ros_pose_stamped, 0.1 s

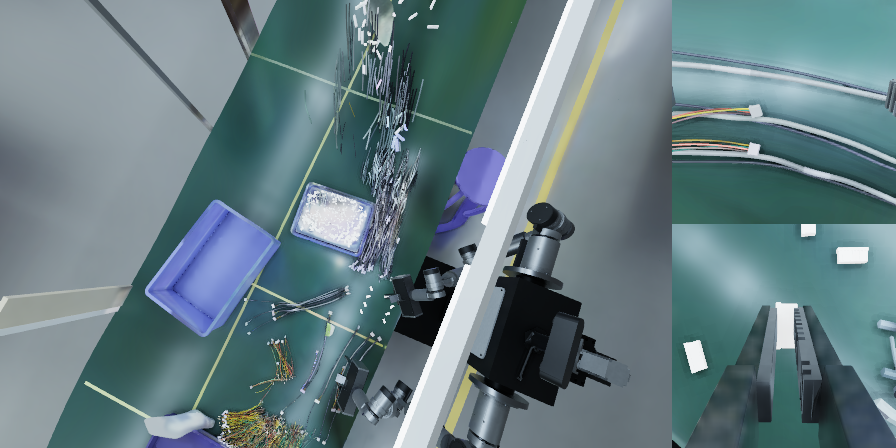R 315 60 67, 33 27 -91, 63 -78 0, 8. L 392 401 124, 28 2 -96, 2 -100 -1, 92. Camera 573 20 1331, 6 -13 -99, -92 -39 0
right_pose: {position: {x: 0.3150, y: 0.0600, z: 0.0667}, orientation: {x: -0.921, y: -0.323, z: -0.205, w: 0.074}}
right_gripper: {position: 0.0078}
left_pose: {position: {x: 0.3920, y: 0.4005, z: 0.1242}, orientation: {x: -0.990, y: -0.010, z: -0.141, w: 0.007}}
left_gripper: {position: 0.0920}

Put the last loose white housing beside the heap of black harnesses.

right_pose: {position: {x: 0.2723, y: 0.0560, z: 0.0404}, orientation: {x: -0.917, y: -0.333, z: -0.204, w: 0.076}}
right_gripper: {position: 0.0000}
